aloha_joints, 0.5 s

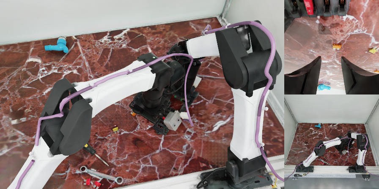R joints 9 118 71 -56 -17 51, 266 -185 10, -26 25 -93, 69 72 0, 53. L joints -60 141 124 -73 -5 77, 281 -74 47, 7 4 -100, -68 73 -2, 38. Camera -118 -3 724, 55 -11 -83, -19 -98 0
[-1.042, 2.457, 2.168, -1.280, -0.089, 1.351, 0.42, 0.163, 2.056, 1.241, -0.979, -0.293, 0.897, 0.58]

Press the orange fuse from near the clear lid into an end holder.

[-1.066, 2.429, 2.052, -1.221, -0.179, 1.411, 0.42, 0.163, 2.091, 1.219, -0.896, -0.191, 0.903, 0.13]
